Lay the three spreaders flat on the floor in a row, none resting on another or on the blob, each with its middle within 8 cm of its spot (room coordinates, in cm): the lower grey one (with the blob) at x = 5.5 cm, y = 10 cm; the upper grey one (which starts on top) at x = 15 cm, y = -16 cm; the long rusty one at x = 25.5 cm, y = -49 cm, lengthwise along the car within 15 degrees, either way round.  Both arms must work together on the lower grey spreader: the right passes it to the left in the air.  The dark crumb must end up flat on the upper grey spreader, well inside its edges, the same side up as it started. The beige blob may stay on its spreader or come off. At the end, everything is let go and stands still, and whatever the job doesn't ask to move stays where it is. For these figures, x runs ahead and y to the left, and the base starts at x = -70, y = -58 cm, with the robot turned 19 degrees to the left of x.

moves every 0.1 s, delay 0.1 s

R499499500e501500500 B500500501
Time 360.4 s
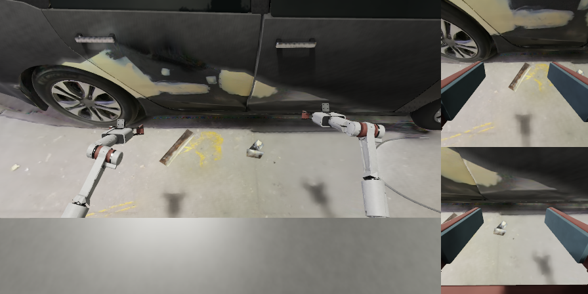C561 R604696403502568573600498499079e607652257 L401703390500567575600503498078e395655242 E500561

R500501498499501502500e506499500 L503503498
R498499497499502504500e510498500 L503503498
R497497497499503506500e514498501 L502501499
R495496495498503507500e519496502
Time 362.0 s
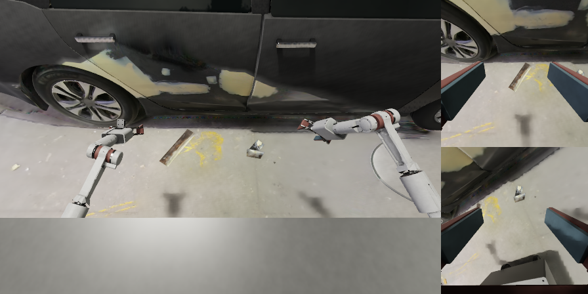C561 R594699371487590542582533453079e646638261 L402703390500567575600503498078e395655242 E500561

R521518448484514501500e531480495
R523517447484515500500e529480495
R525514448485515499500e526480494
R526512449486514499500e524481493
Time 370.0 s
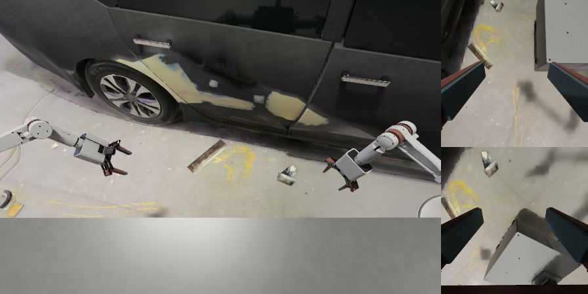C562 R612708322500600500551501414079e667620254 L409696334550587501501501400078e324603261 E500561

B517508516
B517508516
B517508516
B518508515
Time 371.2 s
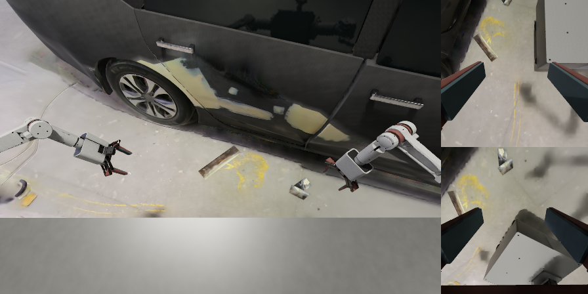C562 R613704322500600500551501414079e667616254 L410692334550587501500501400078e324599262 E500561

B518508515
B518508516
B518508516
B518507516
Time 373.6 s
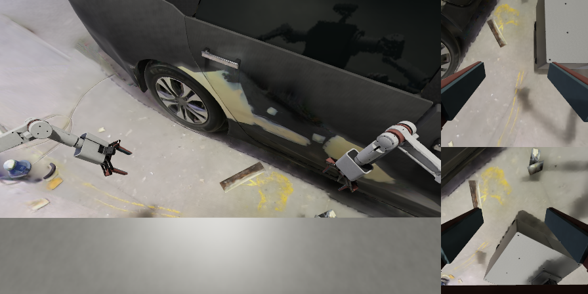C562 R615707322500600500551501414079e669619254 L412696334550587501501501400078e327602262 E500561

B518508516
B514506511
B509503507
hold
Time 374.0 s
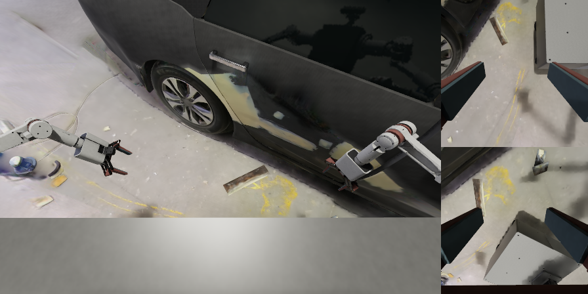C562 R611706324500600500551501414079e665618254 L408694336550587501500501400078e323601263 E500561

hold
hold
hold
R500507500e500507499 L500507500e500507500
R500514500e500514499 L500514500e500515500
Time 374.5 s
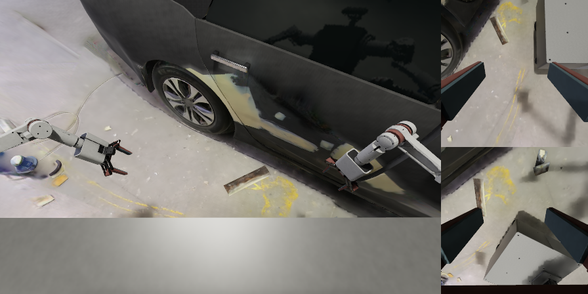C562 R612707322500600500550500414079e665619254 L408695336550587501500501400078e323602264 E500561

R499517499e502519501 L501517500e499518501
R501519501e503520501 L500519501e498520501
R501519501e501519500 L500519500e499519501
R500517500e502520501 L501517500e498519501
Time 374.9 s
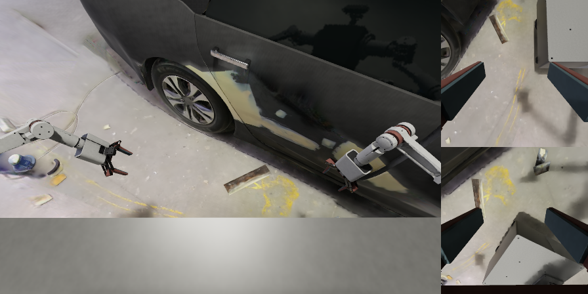C562 R617713318500600500550500413079e670624249 L413701332550587501499501400078e328607260 E500561

R500518500e503521501 L500518500e498521501
R500518500e502520500 L499518500e499519500
R500519500e501519499 L500519500e500518500
R499518499e502520500 L501518500e499519501
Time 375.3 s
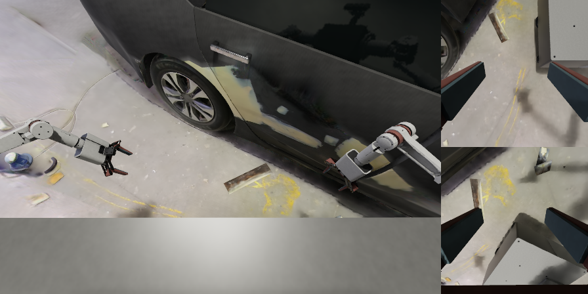C562 R617710325500600500552500414079e672621257 L413698335550587502501501400078e329604261 E500561

R500519500e502521501 L500519501e498520501
R500518501e501519500 L499518501e499519500
R500517499e503520501 L500517500e498519500
R500519500e503521501 L500519500e497520501
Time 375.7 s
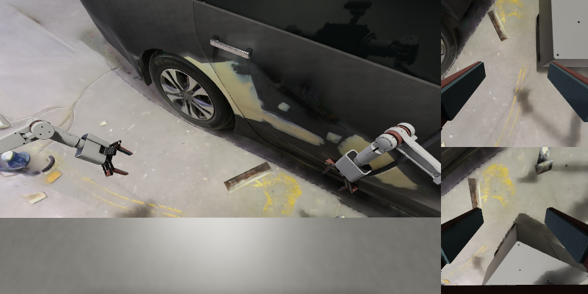C562 R619706318500600500551500414079e673617250 L416694330550587501501501400078e331600257 E500561

R500519501e502520500 L500519500e498519500
R500518500e500519500 L500518500e499518500
R500517499e502519500 L500517499e498518500
R500519500e502521501 L500519500e498520500
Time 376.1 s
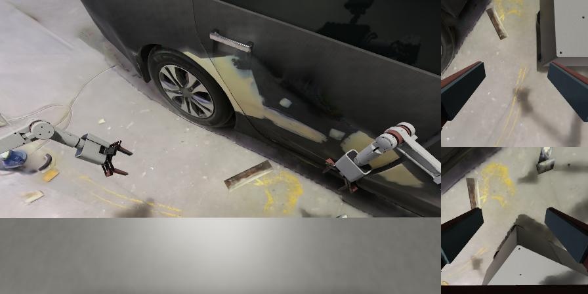C562 R614710323500600500550500414079e667621255 L411699337550587500499501400078e326605266 E500561

R500519501e501519500 L500519500e499519500
R499517499e502520501 L500517500e498519501
R500518501e503521501 L500518500e498520501
R501519501e502520500 L500519500e499519500
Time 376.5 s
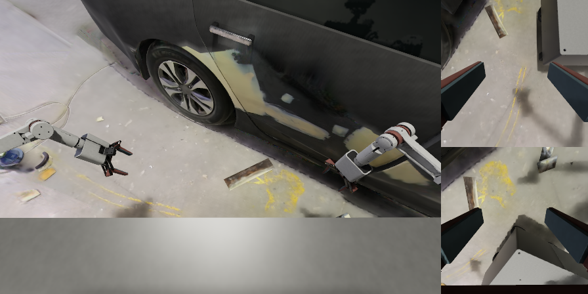C561 R612707322500600500550500413079e665619254 L409696337550587500499501400078e323602265 E500561

R501519500e501519499 L500518500e500519500
R499517499e502520500 L500517500e498519501
R500518500e503521501 L500519501e498520501
R500519500e502519500 L500519501e499519501
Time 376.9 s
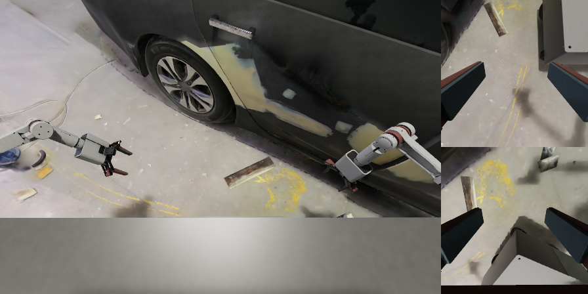C562 R612709323500600500551500414079e666620255 L408697335550587501501501400078e324603262 E500561

R500519500e501518500 L500518500e500518500
R499517500e502520501 L500517499e498518500
R500518500e502521500 L500519500e498520500
R500518500e501519499 L500519500e499519500
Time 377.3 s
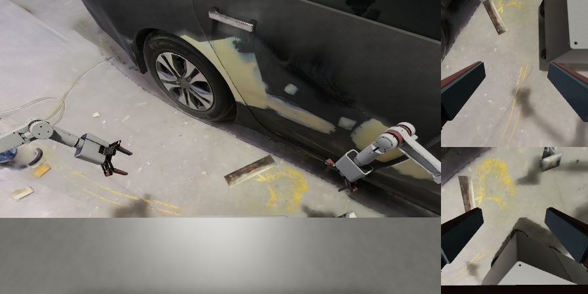C561 R612706323500600500550500413079e665617254 L408695338550587500499501400078e322601266 E500561

R500518499e502520500 L500517500e498519501
R501519501e503521501 L500518500e498520501
R500519501e502519501 L500519500e499519501
R500518500e501519500 L500518500e500519500
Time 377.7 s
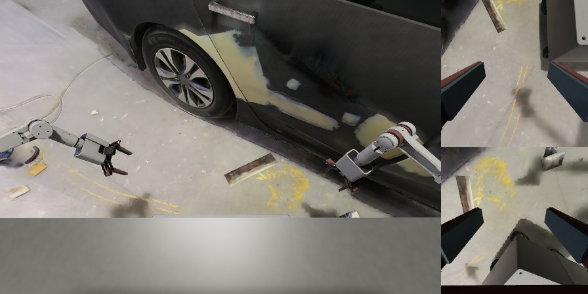C561 R614704322500600500549500413079e667615252 L411692337550587500499501400078e325599266 E500561

R500517499e502520500 L500517500e498519501
R500519500e502521500 L500519500e498520501
R500519500e501519500 L500519500e499519500
R499517500e503520501 L500517500e498519501
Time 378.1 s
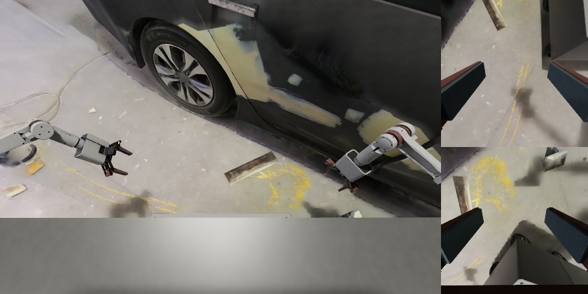C562 R611707318500600500550500413079e664618249 L408695332550587500499501400078e323601261 E500561

R500518500e503521501 L499519500e497520501
R501519501e502520500 L500519500e499519501
R501519500e501519499 L500518500e500519500
R499517499e502520500 L500517500e498519501
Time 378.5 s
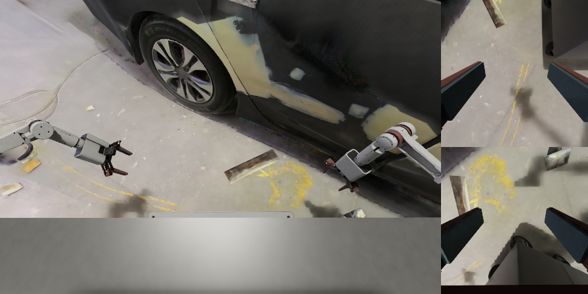C562 R615708321500600500550500414079e669619252 L412696334550587501500501400078e327602262 E500561

R500518500e502521501 L500519501e498520501
R500519501e501519500 L500518501e499519501
R500518500e503520501 L500517500e498519501
R500519500e503521501 L500519500e498521501
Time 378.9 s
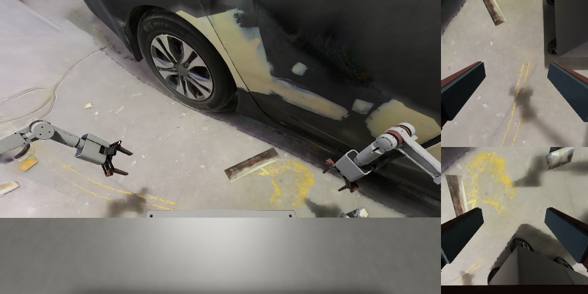C561 R614711319500600500550500414079e667621250 L411699333550587501499501400078e326605261 E500561

R500518500e502520500 L500519500e499519501
R500518500e501519500 L500518500e499518500
R499517499e502520501 L500517500e498519501
R500519500e502521501 L500519500e498520501
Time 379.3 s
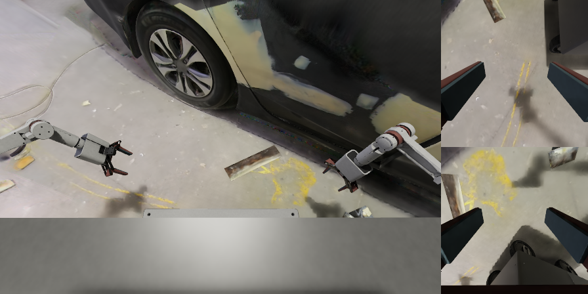C562 R613710321500600500551500414079e667621253 L410698334550587501500501400078e325604261 E500561

R501519501e501519500 L500519500e499519500
R500517500e502520501 L500517500e498519501
R500518500e503522501 L500518500e498520501
R500519500e502520500 L500519500e499519500
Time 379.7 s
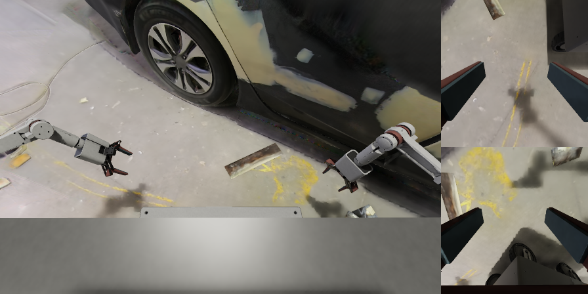C562 R612708321500600500551500414079e666619253 L409696333550587501501501400078e324603260 E500561

R500519500e501518500 L500519500e500519500
R499511499e502513501 L500511500e498513501
R500506501e502509501 L500506500e498508501
R500503501e502505500 L500503500e498504501
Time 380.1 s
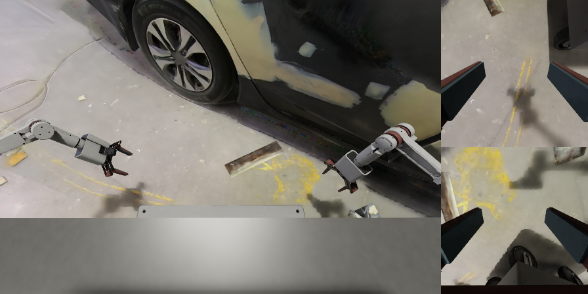C562 R613707320500600500551500414079e667618252 L410695332550587501500501400078e325602260 E500561

R500503500e503506500 L500503500e498504501
R500503500e503506501 L500503500e498505501
R500503500e503506501 L500503500e497505501
R501504501e502505500 L499504501e499505501
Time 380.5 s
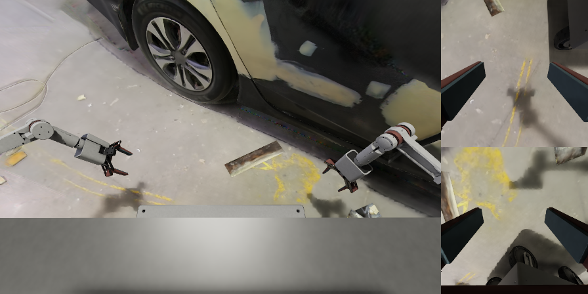C562 R613707320500600500551500414079e667618252 L410695332550587501501501400078e325601260 E500561

R500503500e501503499 L500503500e500503500
R500503499e501504500 L500503500e499504500
R500503499e502504500 L500503500e499504501
R500503500e502505501 L500503500e498504501
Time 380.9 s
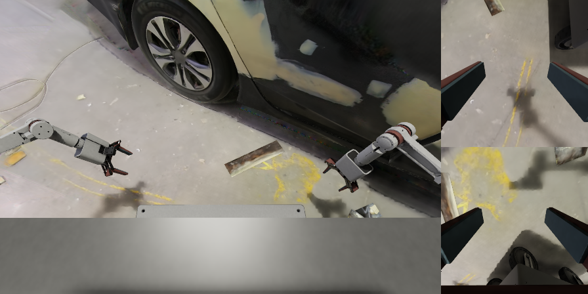C561 R612707323500600500551500414079e666618255 L408695335550587501501501400078e324602262 E500561

R500503500e502506501 L500503500e498504501
R500504500e502506501 L500504500e498505501
R499504500e503506501 L500504500e497505501
R499503500e503507502 L500503500e497505501
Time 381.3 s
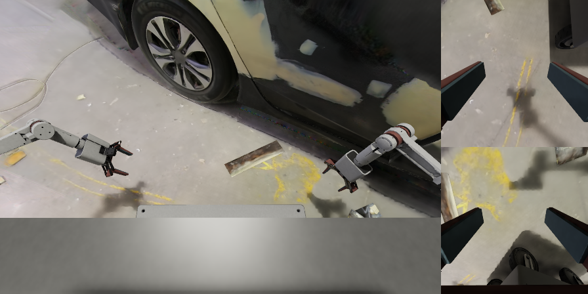C561 R612708323500600500551500414079e666619255 L408697335550587501501501400078e324603262 E500561

Re504506502 Le496505501
R501502501e502504500 L500502500e498503500
Re501501499 Le500501500
Re501501499 Le500501500
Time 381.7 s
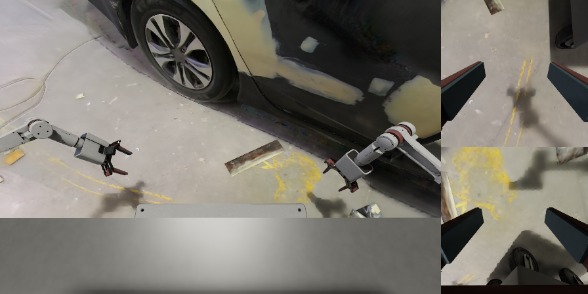C561 R612705322500600500550500414079e665618254 L409693336550587501500501400078e323601265 E500561

Re501500500 Le499500500
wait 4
R500508500e500507500 L500508500e500508500
R500515500e500514500 L500515500e500515500
R500517500e502519500 L500517500e498518501
R500519500e502521501 L499518501e498520501
R500518500e501519500 L500518501e499519500
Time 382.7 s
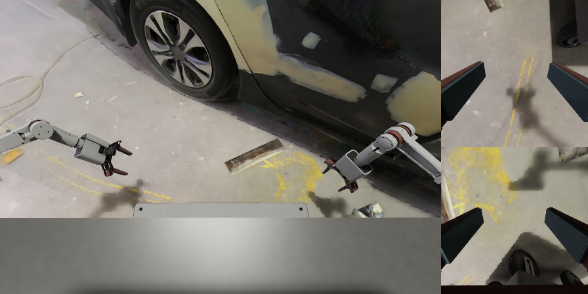C562 R613706322500600500550500414079e666617253 L409695335550587501500501400078e324601263 E500561

R500517499e502520501 L501518500e498519501
R500519501e503521501 L500519500e497520501
R500519501e502520501 L500518500e499519500
R500518499e503520501 L501517500e498519501
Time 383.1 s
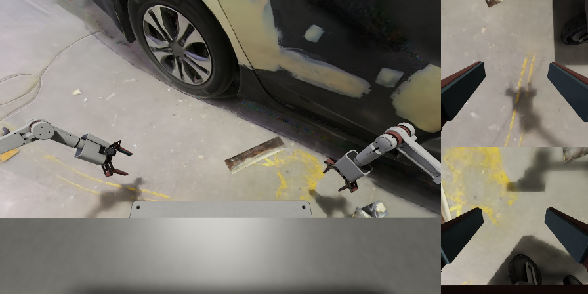C562 R615711316500600500549500413079e667622246 L411700332550587500498501400078e325606261 E500561

R500519500e503522501 L500519500e497521501
R500518500e502521500 L499518500e498519500
R500518500e501519499 L500518500e499519500
R500518499e502519500 L500518500e498519501
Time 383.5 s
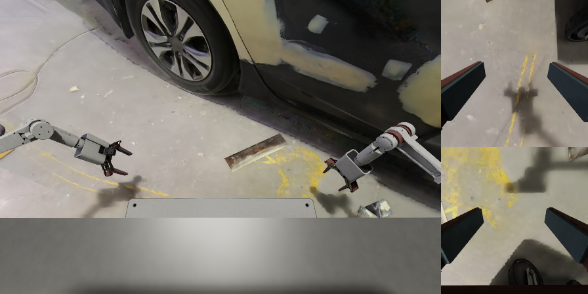C561 R610705320500600500551500414079e664616251 L407693332550587501500501400078e322600260 E500561

R500519501e502521501 L500519501e498520501
R500518501e501519500 L500518501e499519501
R499517500e503520501 L501517500e498519501
R501519500e503521501 L500519500e497520501
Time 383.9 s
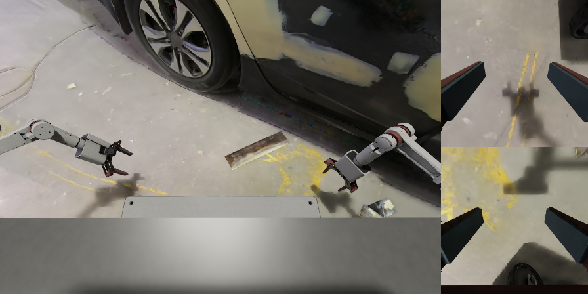C562 R610707324500600500551500414079e663617255 L407695337550587501500501400078e322601265 E500561

R501519500e502520500 L499519500e499519500
R500519500e501519499 L499518500e500519500
R499511499e502513501 L501511500e498513501
R500506500e502509501 L500507500e498508501
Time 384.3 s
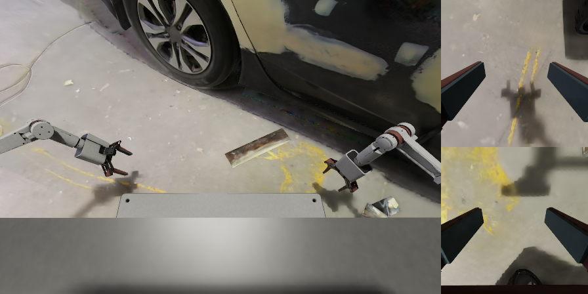C562 R613710326500600500552500414079e667620258 L409698336550587501501501400078e325604263 E500561

R500503500e502505500 L500503500e498504501
R500504500e502505501 L500503500e498504501
R500503500e503506501 L500503500e498505501
R500503500e503507501 L500503500e497505501
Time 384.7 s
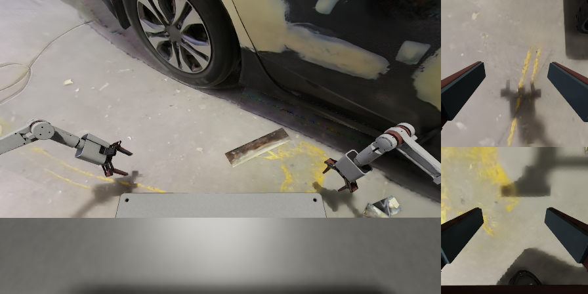C562 R613710325500600500552500414079e667620258 L409698336550587501501501400078e325604263 E500561

R500504501e502505500 L499504500e499505501
R500503500e501503500 L500503500e500503500
R500503500e501504500 L500503501e499504501
R500503500e502504500 L500503500e499504501
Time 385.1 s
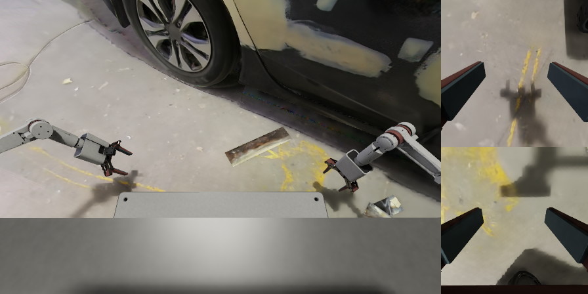C561 R613705322500600500551500414079e667616254 L409694335550587501500501400078e325600263 E500561

R500503500e502505500 L500503500e498504501
R500503500e502505500 L500503500e498504501
R500504500e503506501 L500503500e498505501
R500503500e503506501 L501503500e498505501
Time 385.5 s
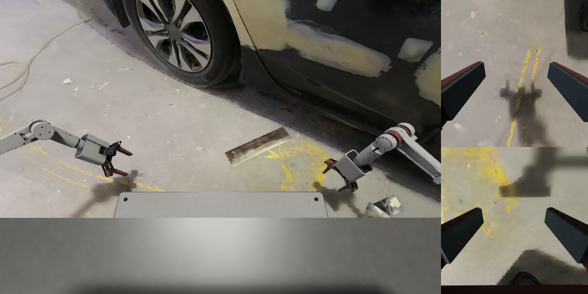C561 R613707322500600500551500414079e666617254 L410695335550587501500501400078e325601263 E500561

R500503501e502504500 L500503501e499504501
Re501501500 Le500501500
Re501500499 Le500501500
Re501501499 Le500501500
Re501501499 Le499500500
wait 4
R505501496500502500487
R509502493500504500487
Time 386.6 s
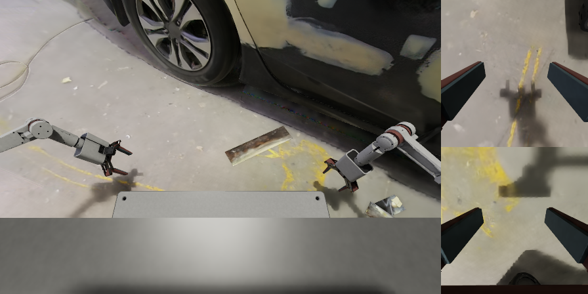C561 R616705324500600500550500413076e670615254 L412693337550587501500501400078e326599266 E500561

R520505485500508500490
R530507479500512500500
R541509471500515499500
R546510466500517499500
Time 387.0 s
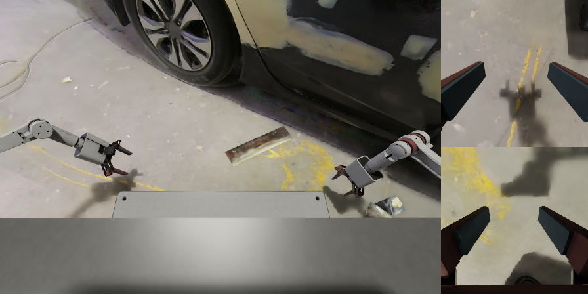C561 R627707316500600501534501406065e675610244 L412693337550587501500501400078e326599266 E500561

R548511464499518500500
R548511464499519500500
R550510464499519499500
R549510463499518499500
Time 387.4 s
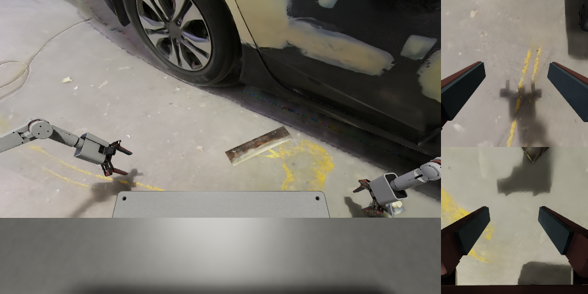C561 R643711304499600501511501401065e682599231 L412693337550587501500501400078e326599266 E500561

R548511464499518499500
R549511463499519499500
R549510463499519499500
R549510463499518499500
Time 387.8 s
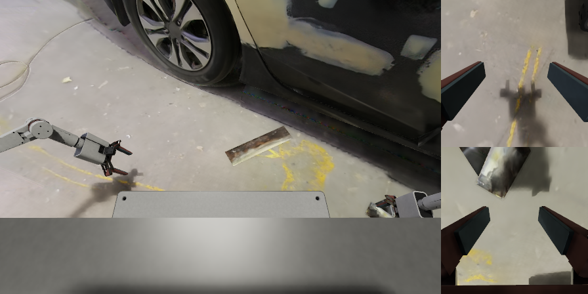C561 R665716288499600501479501402065e687585220 L412693337550587500500501400078e326599266 E500561

R548510464500518500500
R548511463499519500500
R548511462499519499500
R547510464499518499500
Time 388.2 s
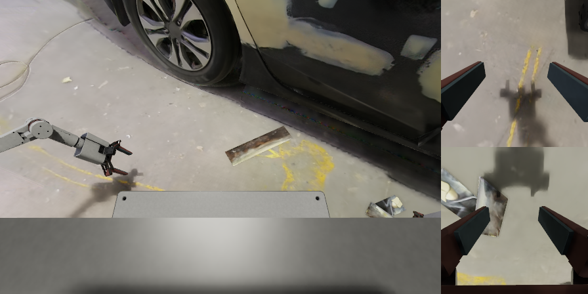C561 R684720274499600501452501412065e689575215 L412693337550587500500501400078e326599266 E500561

R541509467499516500500
R535508472499514500500
R524506480499509499500
R515504488500505499500
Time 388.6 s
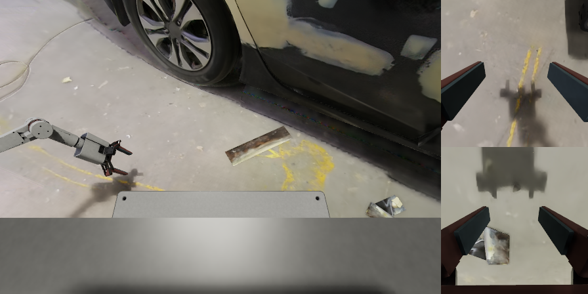C561 R700723263500600500436500423065e690571212 L412693337550587500500501400078e326599266 E500561

R506502495
R502501498
hold
hold
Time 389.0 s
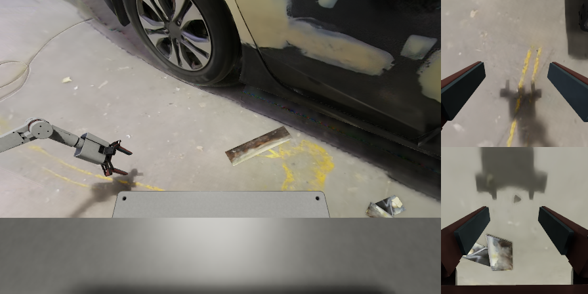C561 R701723262500600501434501425065e690571212 L412693337550587500500501400078e326599266 E500561

R500504499500500501470
R501508498500500501470
R503516495500500500479
R504522493
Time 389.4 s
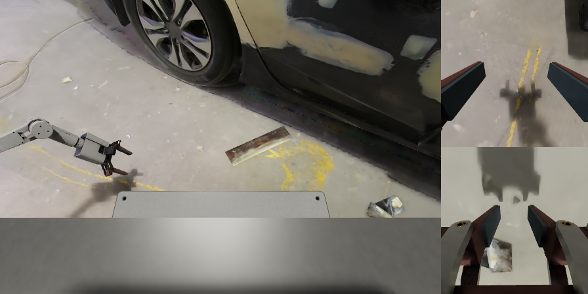C561 R702727260500600500434500424034e689574212 L412693337550587500500501400078e326599266 E500561

R502518495
R501512497
R500506499
R500502500
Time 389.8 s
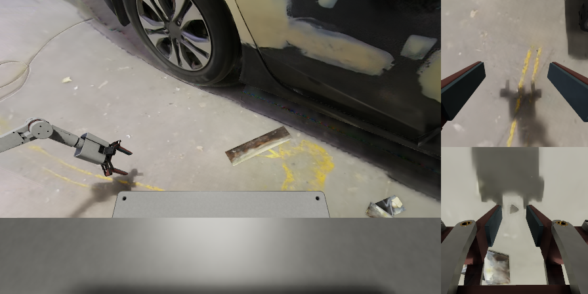C561 R702732258499600500434500425034e688579211 L412693337550587500500501400078e326599266 E500561

hold
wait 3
R500502500499501500500
R499503500
R499504500
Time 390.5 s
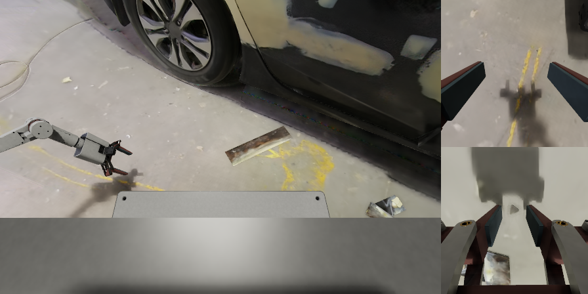C561 R702732259499600500434499425034e687580211 L412693337550587500500501400078e326599266 E500561

R500505499
R500503500
R500503500
R500505500
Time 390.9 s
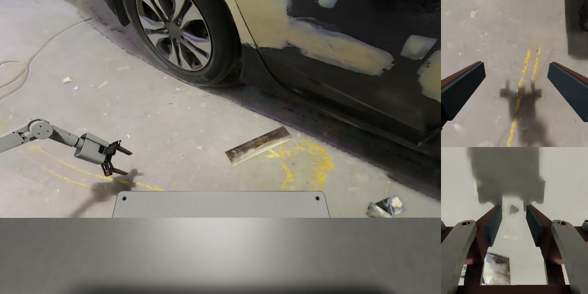C561 R702734259499600500434499425034e687581211 L412693337550587500500501400078e326599266 E500561

R500504499
R500503500
R500504500
R499503500
